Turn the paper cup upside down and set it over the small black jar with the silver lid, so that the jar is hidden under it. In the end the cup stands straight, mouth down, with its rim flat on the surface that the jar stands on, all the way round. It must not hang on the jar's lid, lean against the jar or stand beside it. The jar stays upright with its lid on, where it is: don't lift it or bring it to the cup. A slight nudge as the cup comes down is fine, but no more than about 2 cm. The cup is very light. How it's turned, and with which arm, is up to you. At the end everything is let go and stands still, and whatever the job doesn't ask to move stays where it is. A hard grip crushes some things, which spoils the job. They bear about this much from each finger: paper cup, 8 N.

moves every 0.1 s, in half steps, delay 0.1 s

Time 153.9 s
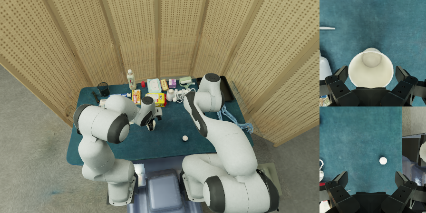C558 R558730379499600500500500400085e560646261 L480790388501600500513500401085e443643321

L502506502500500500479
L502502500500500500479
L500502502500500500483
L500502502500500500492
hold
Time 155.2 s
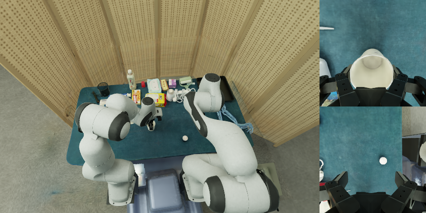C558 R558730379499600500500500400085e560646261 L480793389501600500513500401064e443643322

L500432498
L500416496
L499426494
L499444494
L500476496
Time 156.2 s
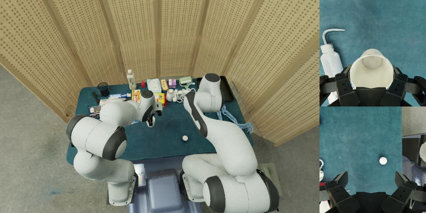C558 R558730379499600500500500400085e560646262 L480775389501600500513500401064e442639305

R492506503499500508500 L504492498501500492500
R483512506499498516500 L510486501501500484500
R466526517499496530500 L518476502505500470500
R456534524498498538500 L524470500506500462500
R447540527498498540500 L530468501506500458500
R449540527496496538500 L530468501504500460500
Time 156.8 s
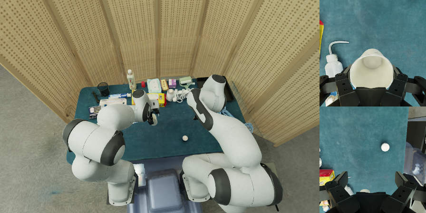C558 R550735382477597498501498400085e564644267 L484770390522597503514500401064e441638301

R447536525498496538500 L532470503506500460500
R451534526498496540500 L530472503506502460500
R455530526498498540500 L528474503506502460500
R458530524498498540500 L526476502506500460500
R462528525498496538500 L524476504506500460500
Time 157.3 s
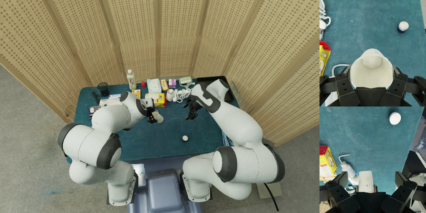C558 R538745388445583495505497400085e569639284 L491763391554584508514500401064e438638298

R462524521498496540500 L524478502506500460500
R466520521498496540500 L520482502506502460500
R468520519498498540500 L518486502506500460500
R472518517498498538500 L518488504506500460500
R474516516498496538500 L516488503506500462500
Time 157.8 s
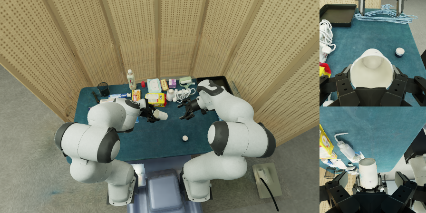C558 R529751392420559491508497400085e567638304 L496758392580559511514500401064e437638302

R487510513500498522500 L508494503504500476500
R489508511500498522500 L506496503504500476500
R485502509500498526500 L510492501504500474500
R489508507498498526500 L508498501504502474500
R493514511498498522500 L504502502504500476500
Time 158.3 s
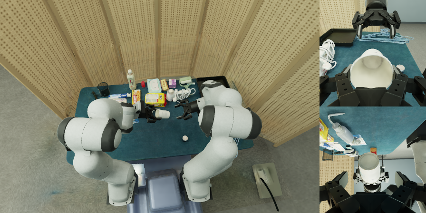C558 R525753394408537489511497401085e562641322 L499756392592537513514500401064e436639310

R487500509499498528500 L508492503503500470500
R493504507500498526500 L506496503502500474500
R497512508499498528500 L504500502505502472500
R491502507499498534500 L508494505505500466500
R495500508497498532500 L504498502505500466500
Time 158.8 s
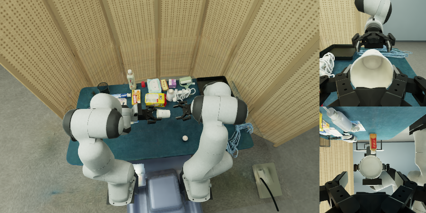C558 R522755395402518487513499401085e558648338 L500755392597518514514500401064e436642320

R499508506498498524500 L500504502504500476500
R499498506501498510500 L502496502503502488500
R500496504 L502494502
hold
hold
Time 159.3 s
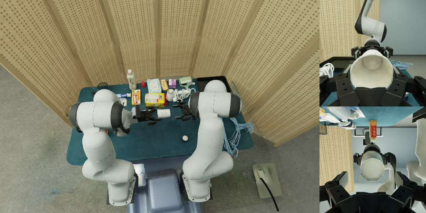C558 R522755396401500486514500401085e558655349 L501755393599499514514501401064e436647332

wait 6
R482500496
R464500495
R446500493
R448500493
R458500496
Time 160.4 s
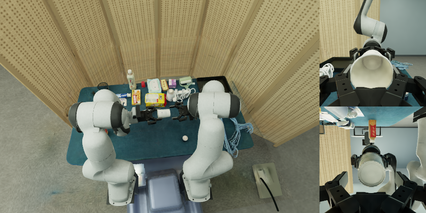C558 R516755394401501485515500401085e556654347 L501755392599499514514501401064e436647332

R474500498
R478500500
R480498498
R478500498
R482500498
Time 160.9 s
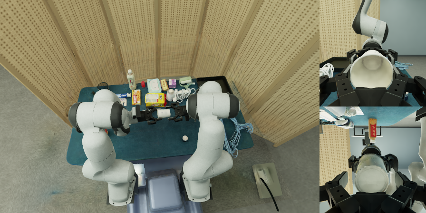C558 R508755393401501485515500401085e554652345 L501755392599499514514501401064e436647332

R484500500
R486500501
R486500499
R486500499
R492500499500502502474
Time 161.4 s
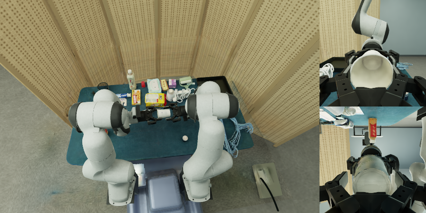C558 R505755393401501485515500401085e553652344 L501755392599499514514501401064e436647332

R496500502500502500474
R498500500500502500478
R498500502500502500488
hold
hold
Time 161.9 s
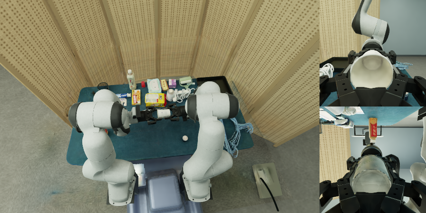C558 R504755393401501486514500401059e553652344 L501755392599499514514501401064e436647332

hold
hold
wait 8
L500502498500500500521
L500502498500500500521
L500500500500500500518
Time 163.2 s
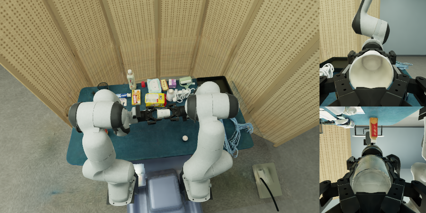C558 R504755393401500486514500401059e553652344 L501755392599499514514501401068e436647332

L498500502500498500509
hold
hold
hold
hold
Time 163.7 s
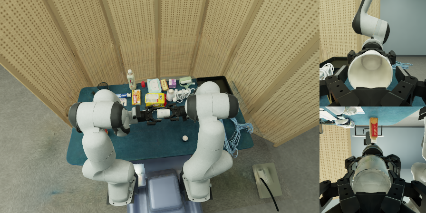C558 R504755393401500486514500401059e553651343 L501755392599499514514500401085e436647332

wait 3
R502500500501500492500 L490500499
R502502500501500484500 L478500498
R502498496505500470500 L463498492
R503498490505500464500 L453494492
R524498476506500460500 L453488490
R546500464504500462500 L455484492
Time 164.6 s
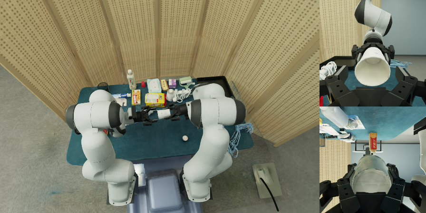C558 R505756392404523486515501401059e556645331 L493755392599499515515501401085e434646330

R560506455503502464500 L465484493
R559510453505500466500 L467488493
R537508465504500476500 L480492494
R539514470502500474500 L480492494
R547524466503500468500 L480492496
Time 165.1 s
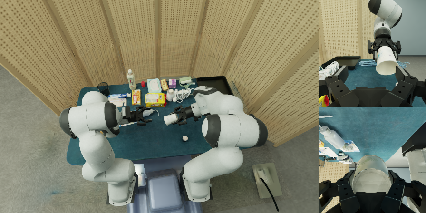C558 R518758383414550488515500401059e565638309 L485752390599499515515501401085e430645327

R537518471502500476500 L482494496
R533514469504502476500 L484494497
R545526470505500468500 L486494495
R550526462506500458500 L482492496
R546518460506502462500 L482492496
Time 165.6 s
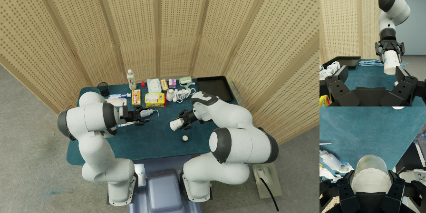C558 R528763377428569489515500401059e568638297 L481750390599499515515501401085e429644326

R541520470506502460500 L492496497
R537520471506500462500 L496498498
R522512484502500476500
R521508486502502478500
R523510488504502474500
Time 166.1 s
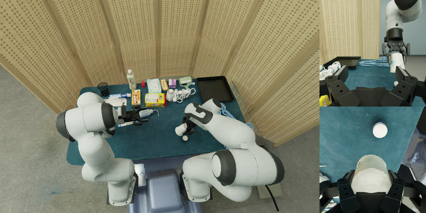C558 R538768369454588493515500401059e567640279 L479750389599499515515501401085e428644325

R519510486504500474500
R513506485504500476500
R517506492502502476500
R517506492504502474500
R511504493503502484500
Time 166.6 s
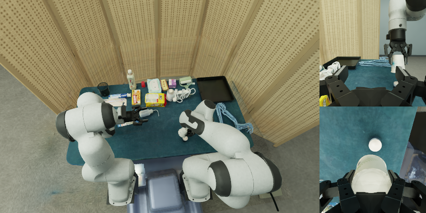C558 R542770366474596496515499401059e562642272 L478749389599499514514500401085e428644325

R513504495504502478500
R513504493505500470500
R511504493505500472500e359542457
R509504493504502478500e389544461
R509504495502502480500
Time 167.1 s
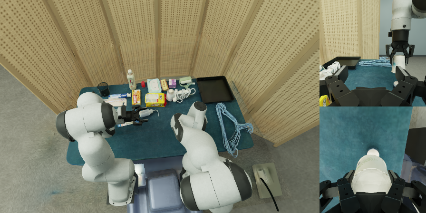C558 R544771365493600499515500401059e540647265 L478749389599499514514500401085e428644325

R502502498501500488500e477516488
hold
hold
hold
R504524502
R506548503
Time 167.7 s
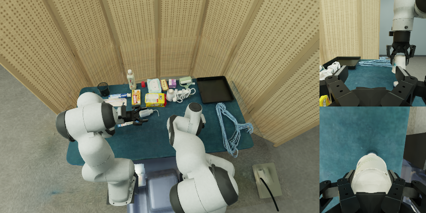C558 R545772364500600500514499401059e532650264 L478749389599499514514500401085e428644325

R506570503e456484580
R506570505e483472597
R500562504
R498538504
R500528504
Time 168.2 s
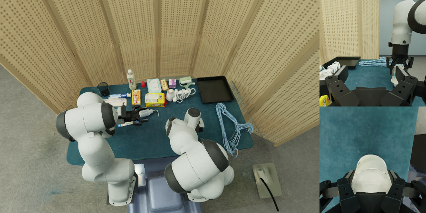C558 R546787364500600499514499401059e529645283 L478749389599499514514500401085e428644325

R500528502
R498534500
R500528502
R500518504
R498514502
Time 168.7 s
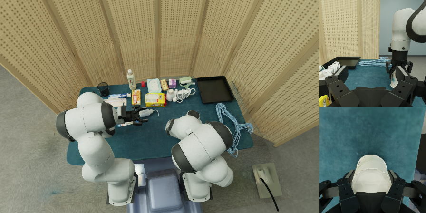C558 R546793365500600500514500401059e535641298 L478749389599499514514500401085e428644325

R500514500e507498531
R500516500e511500535
R500514502
R498512502
R498510502
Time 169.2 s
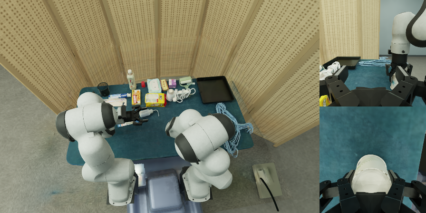C558 R546797365500600500514500401059e538640306 L478749389599499514514500401085e428644325

R498506500
hold
hold
hold
R500500498500500500526
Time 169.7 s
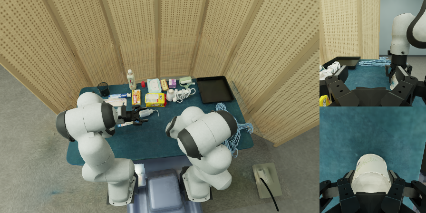C558 R546798365500600500514500401059e540640309 L478749389599499514514500401085e428644325

R500500498500500500526
R500500498500500500522
R500500500500500500513
R502498502
hold
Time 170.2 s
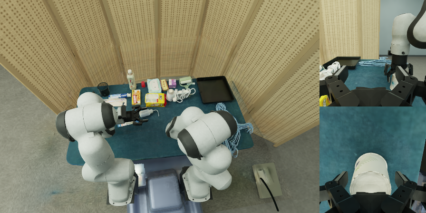C558 R546798365500600500514500401085e540640309 L478749389599499514514500401085e428644325

hold
hold
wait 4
R500480500
R500460500
R496428502
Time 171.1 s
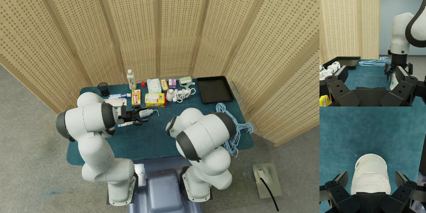C558 R546796365500600499514499401085e537641303 L478749389599499514514500401085e428644325

R496414496
R503418494
R505430494
R506466497
R506490499
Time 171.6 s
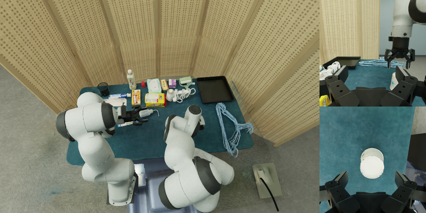C558 R545777365500600500515500401085e522653268 L478749389599499514514500401085e428644325

R504504496
R506502499
R506502499
R504502498
hold
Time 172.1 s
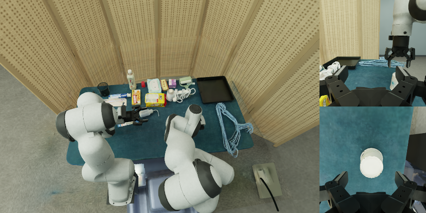C558 R546777365500600500515500401085e522653266 L478749389599499514514500401085e428644325

hold
hold
hold
hold
hold
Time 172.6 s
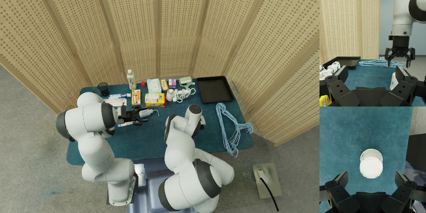C558 R546777365500600500514500401085e522653266 L478749389599499514514500401085e428644325

hold
hold
hold
hold
hold
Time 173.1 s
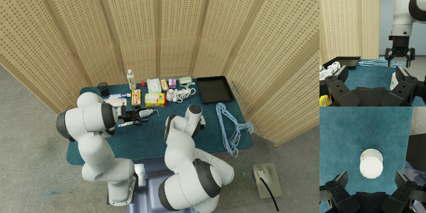C558 R546777365500600500514500401085e522653266 L478749389599499514514500401085e428644325

hold
hold
hold
hold
hold
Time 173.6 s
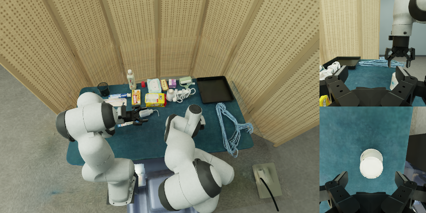C558 R546777365500600500514500401085e522653266 L478749389599499514514500401085e428644325

done
